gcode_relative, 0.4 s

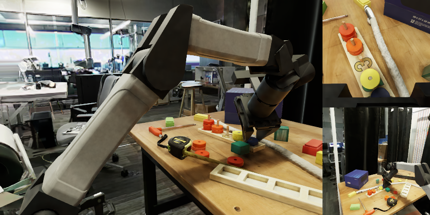R 516 -7 27, 37 61 -70, 87 -48 4, 32. Camera 14 -326 234, 54 82 -20, 83 -55 -2

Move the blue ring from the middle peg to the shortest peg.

G91 G1 X0.3 Y-0.1 Z-1.2 A0.0 B-0.1 C0.5 S48.6
